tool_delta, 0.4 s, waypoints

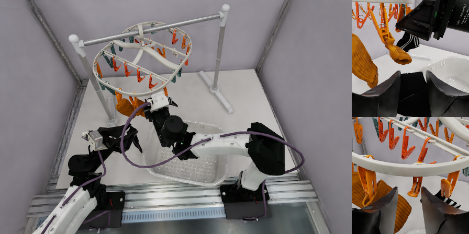R -108 556 461, -37 -18 91, 93 -3 37, 31. L -192 615 368, 67 -37 64, 69 -1 -72, 38. Camera 881, -2 83 56, 100 3 0

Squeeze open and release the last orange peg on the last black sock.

R510507496469498495473 L500500500500500500462
